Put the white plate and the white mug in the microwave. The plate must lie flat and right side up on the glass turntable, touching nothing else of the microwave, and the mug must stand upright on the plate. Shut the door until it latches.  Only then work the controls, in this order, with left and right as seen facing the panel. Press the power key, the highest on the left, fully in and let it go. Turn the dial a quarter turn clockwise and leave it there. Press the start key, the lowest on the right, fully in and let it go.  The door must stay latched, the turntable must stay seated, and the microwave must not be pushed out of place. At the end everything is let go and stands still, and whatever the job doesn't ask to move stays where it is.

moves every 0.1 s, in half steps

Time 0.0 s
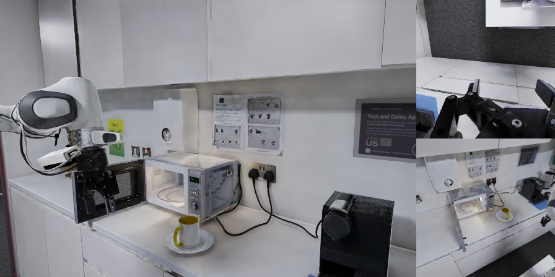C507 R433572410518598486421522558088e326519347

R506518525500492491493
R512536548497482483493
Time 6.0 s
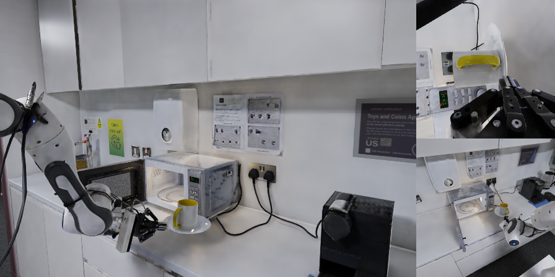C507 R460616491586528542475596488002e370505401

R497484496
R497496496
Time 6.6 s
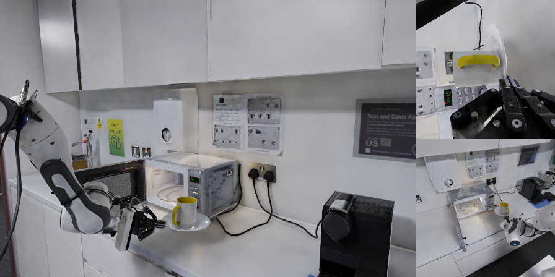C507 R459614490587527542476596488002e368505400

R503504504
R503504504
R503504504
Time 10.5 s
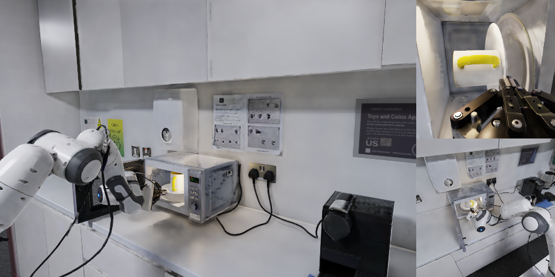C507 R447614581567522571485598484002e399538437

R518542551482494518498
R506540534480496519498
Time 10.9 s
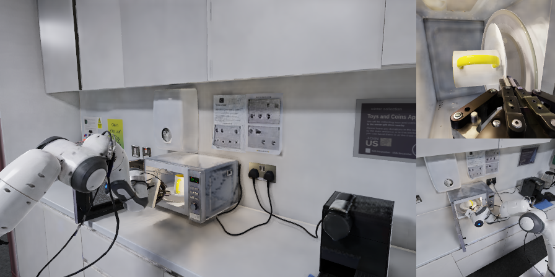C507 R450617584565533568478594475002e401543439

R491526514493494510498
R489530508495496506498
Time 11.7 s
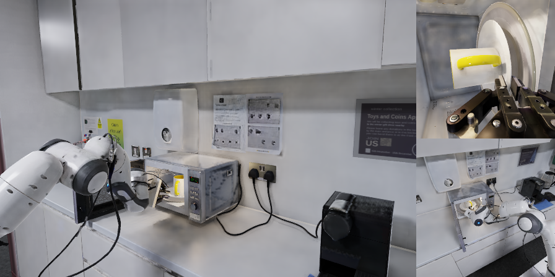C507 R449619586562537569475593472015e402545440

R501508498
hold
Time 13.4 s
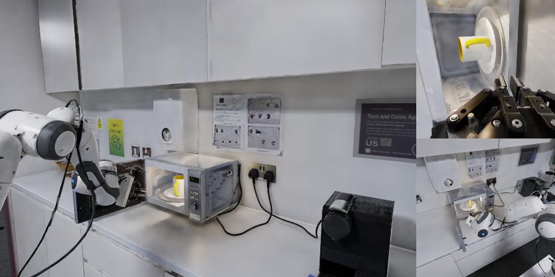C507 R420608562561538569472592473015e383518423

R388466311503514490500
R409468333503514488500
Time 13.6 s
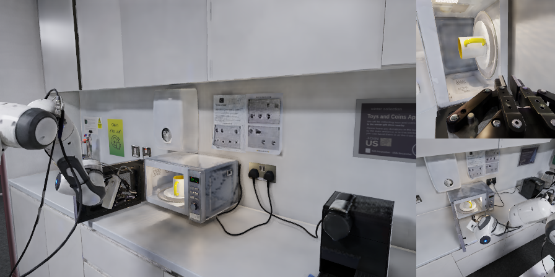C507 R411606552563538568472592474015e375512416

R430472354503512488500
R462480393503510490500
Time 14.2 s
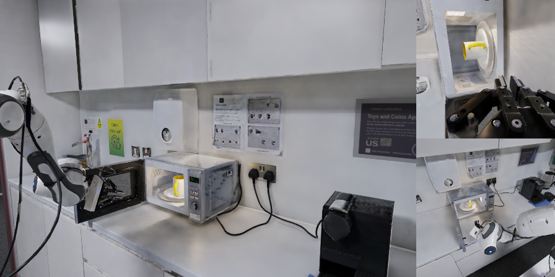C507 R403602539566536566474593475015e363506406

R506508474500504496500
R503504479
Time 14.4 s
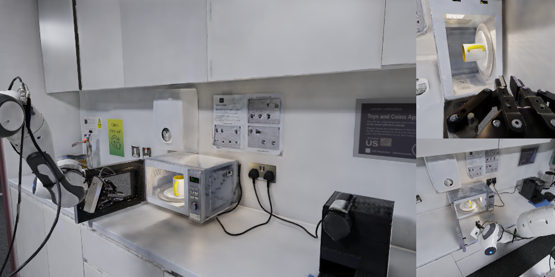C507 R404604538567536566474593475015e363506406

R501500485
R499496493
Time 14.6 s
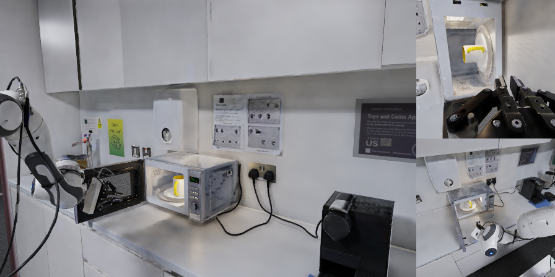C507 R404604536567535565475594476015e362506405

R499496497
hold
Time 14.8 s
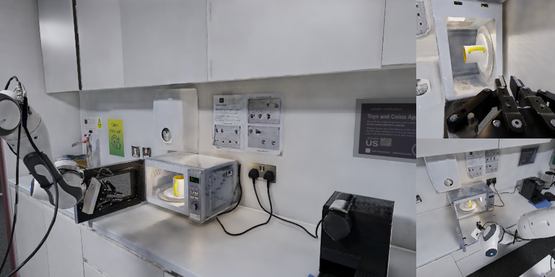C507 R404603536568534565476594476015e362506405

hold
hold
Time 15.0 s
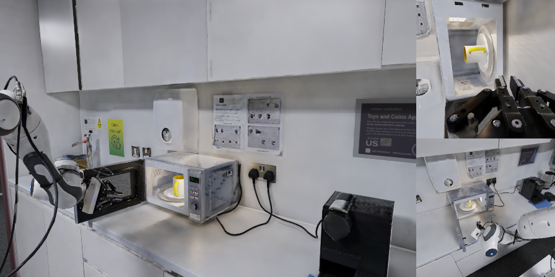C507 R404603536568534565476594476015e362506405

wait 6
R471500482500502500500
R443496462
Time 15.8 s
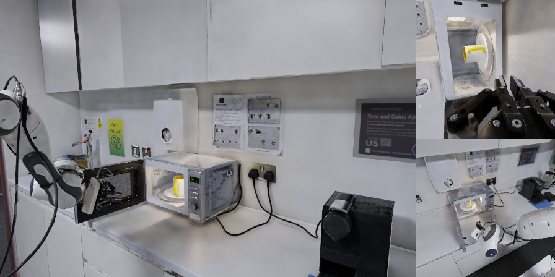C507 R402604535567535565475594476015e361506404

R399490429500506500490
R366478405502508496490
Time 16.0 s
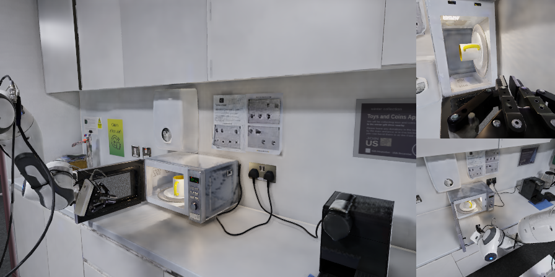C507 R398605533567537564472593476012e359505403

R340466404504510491489
R330456410504510487500
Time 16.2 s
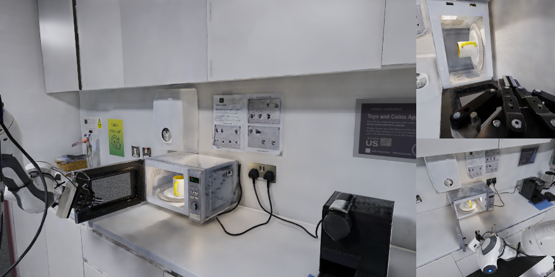C507 R381604526569537562471593478002e350504397

R326456437505510485500
R329458463505512485500
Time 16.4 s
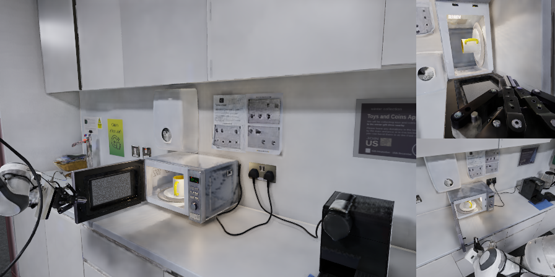C507 R367600521572532561474595481001e345504392

R335468503503512488500
R337478540500512491500
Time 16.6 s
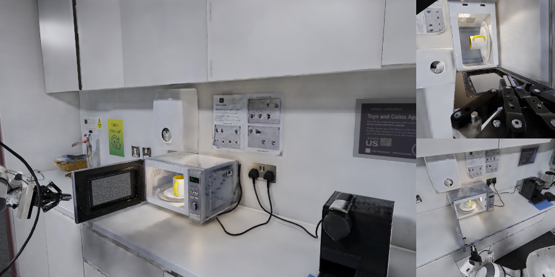C507 R354595519575525561479597486001e344505394

R360496593495510497500
R384516631490510506500
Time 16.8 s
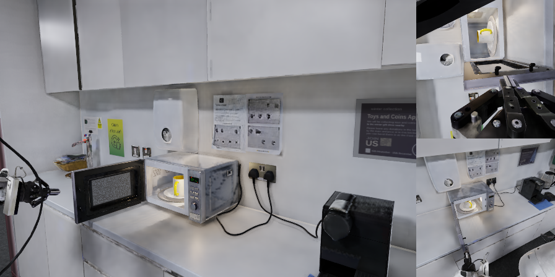C507 R342591523576521561482598489001e348506404

R449534657487510509500
R505546666485508508500
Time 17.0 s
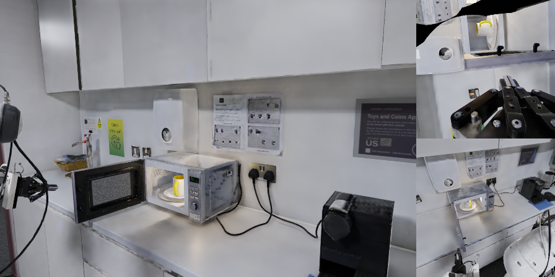C507 R337591533576523560480597488001e354511417

R556548638487508505499
R583536604488506501499
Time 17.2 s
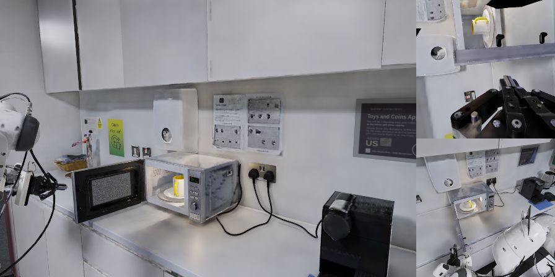C507 R343594543577526558477596487001e359515426

R580520545492502498500e517506510
R570508502495498497499e502480468
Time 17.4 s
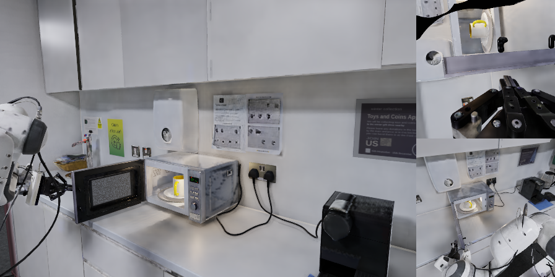C507 R350597547579528555476596486001e361517429

R561498469497496496500
R564492444498496495500
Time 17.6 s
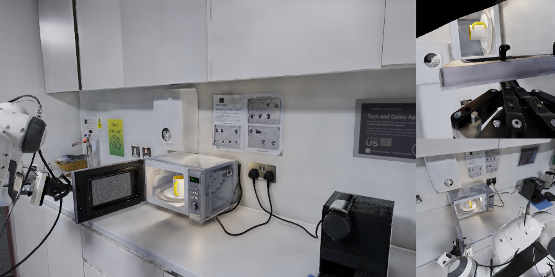C507 R354597546579528555476596485001e361515426

R593490416499498493499
R625492396502502492500
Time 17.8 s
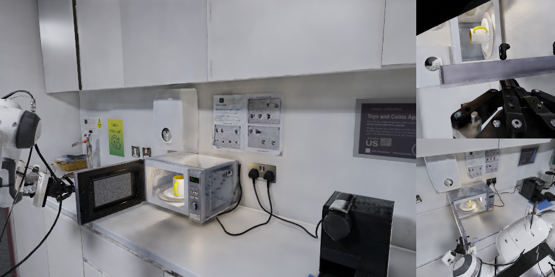C507 R360597542579527555477596485001e361512420

R656490386504504491500
R675490384505506489499
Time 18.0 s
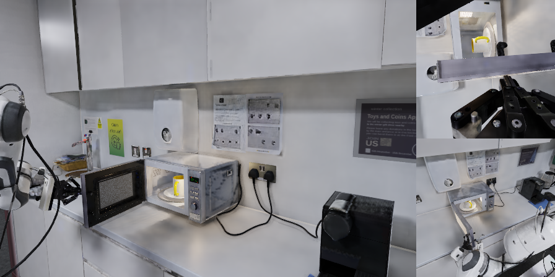C507 R371598535580526554478597486001e358508412

R685488396505506489500
R687484410506506487500
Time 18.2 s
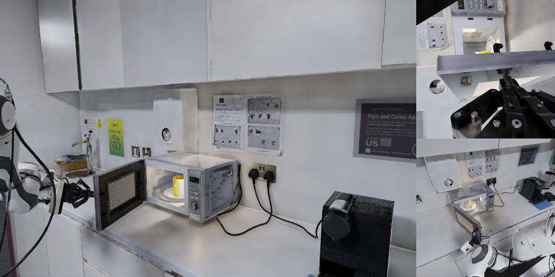C507 R386597528582523552481597488001e355506405

R686484436505504489500
R683488455504504491500
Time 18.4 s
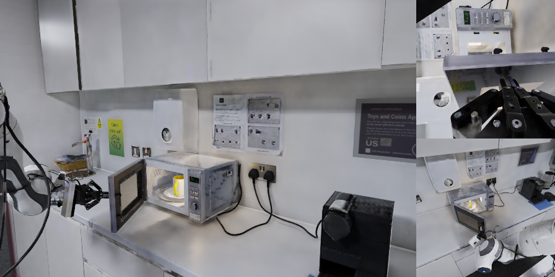C507 R401596523584519550484598490001e354505401

R683494479505502494500
R682498498505502494499
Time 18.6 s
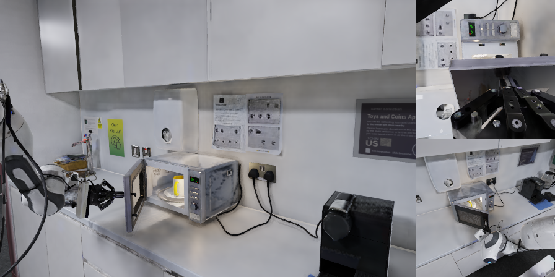C507 R412595521586517549486599491001e355505400

R679504524504502495500
R678510545502504496499
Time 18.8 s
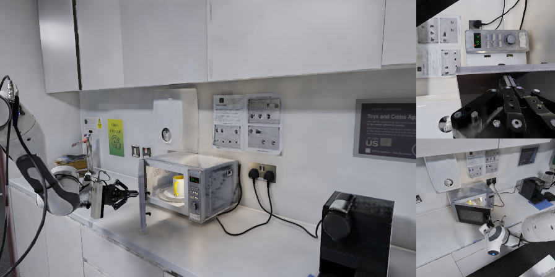C507 R430593520587512547490599494001e361505402

R675516575501504498500
R674518594503504499500
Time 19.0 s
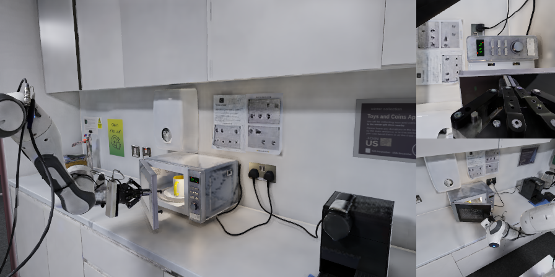C507 R442593523588510546491599495001e368507406

R659522603501504498500
R644524607499504497500
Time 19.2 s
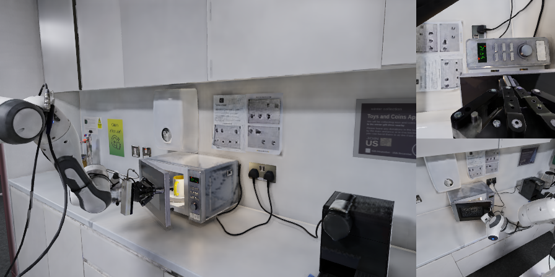C507 R454593529589509545491600497001e377510411

R614524596
R590522585497502496499
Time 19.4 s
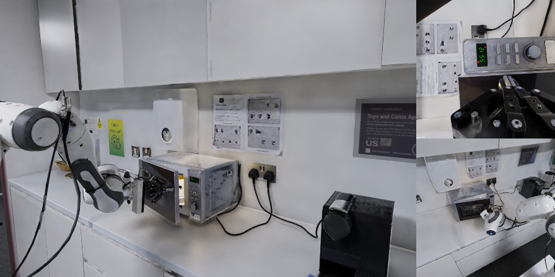C507 R462594535589509544491600498001e384514415

R564518566e550546553
R546514553e535538543
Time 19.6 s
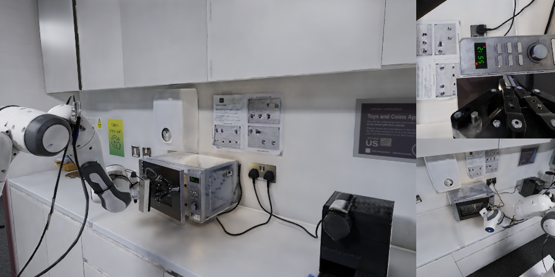C507 R467594538590508543491600499001e387516418

R531512546495498496500
R523510544495498496499
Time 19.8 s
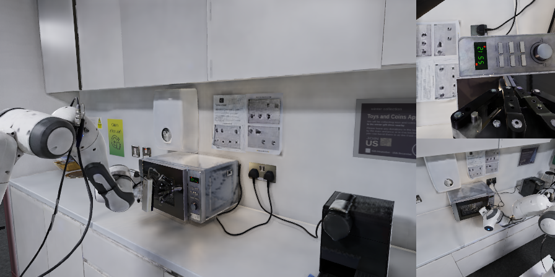C507 R469594540590508542491600499001e389518420

R524510543494498495500
R525512541494498495500
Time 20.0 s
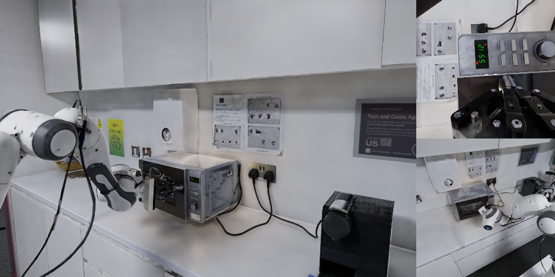C507 R471594542590508542492600500001e390519421

R525514541494498495500
R528514542494498495500
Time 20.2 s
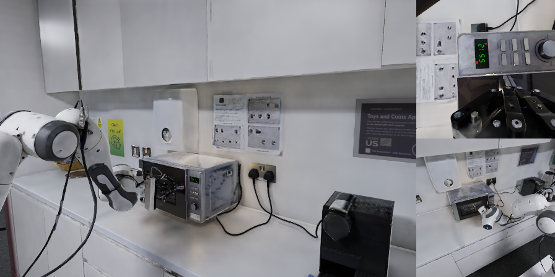C507 R472594543590508542492600500001e390520422

R526514539494498495500
R521514535493496497500
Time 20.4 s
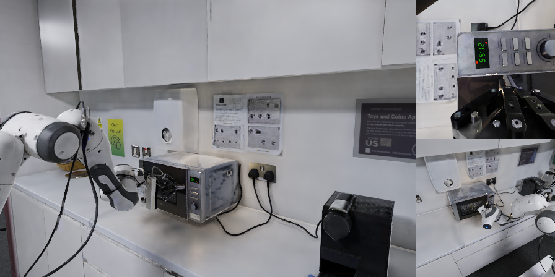C507 R473594544591507542492600499001e391521422

R517514530495496497500
R514514527495496497500
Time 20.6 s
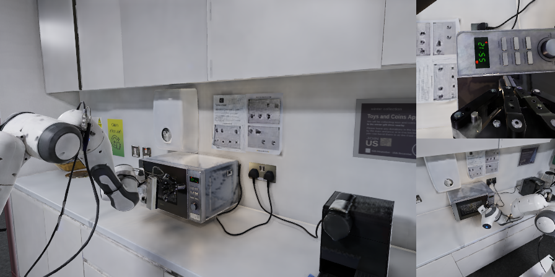C507 R473594545591507542492600500001e392521423

R514514527495496497500
R512514526493496497499
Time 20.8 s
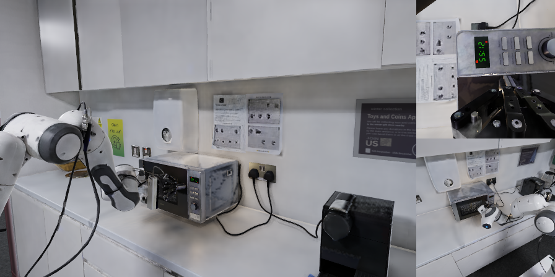C507 R474594545591507542493600499001e392521423

R509514522495496497500
R507514519495496497499
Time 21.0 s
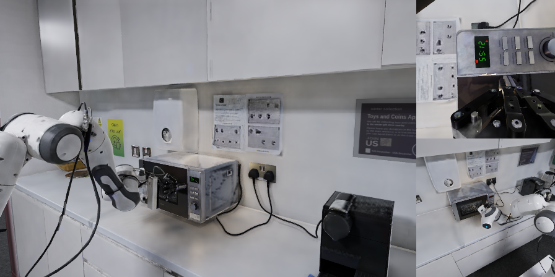C507 R474594545591507542493600499001e392522423

R508514520495496497500
R508514520495496497500
R507514519496496498499
R507514519
R508514520
R508514520
R507514519
R507514519
R507514519
R488514497
R470514475
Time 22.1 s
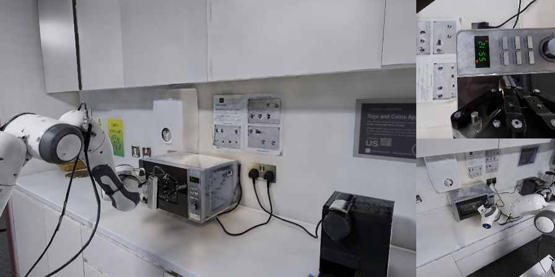C507 R474594545591507542493600499001e392521423

R470514457
R474510439
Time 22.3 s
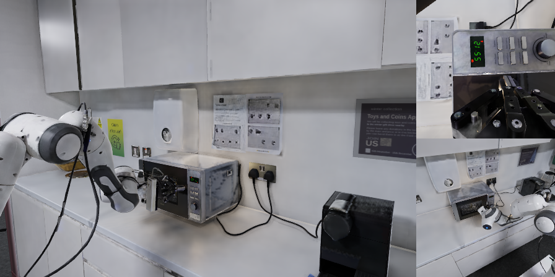C507 R472596544590508542492600498001e391521423

R504500427
R534494419
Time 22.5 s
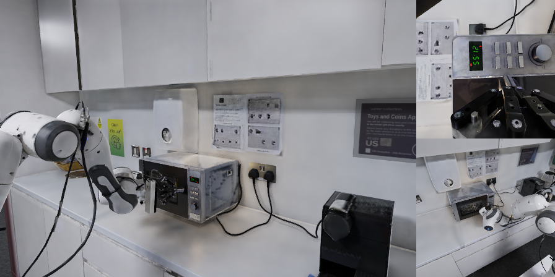C507 R473597540590507542493600498001e391520421

R548494437
R546498460
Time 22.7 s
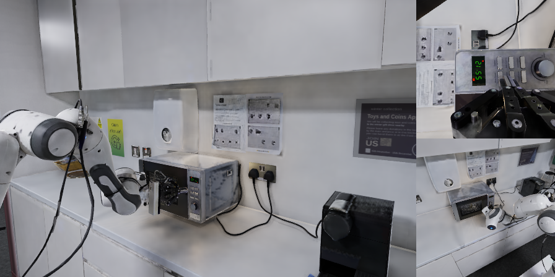C507 R478596536591506542494600498001e391519420

R529502490
R517502510
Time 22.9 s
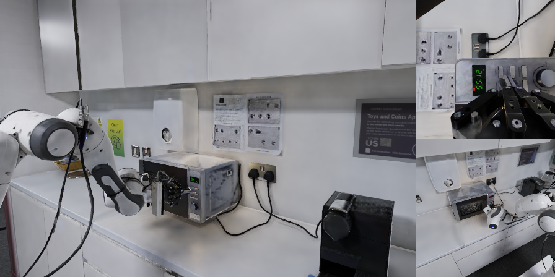C507 R481596534591506541495600498001e392519419

R512502521
R511506523
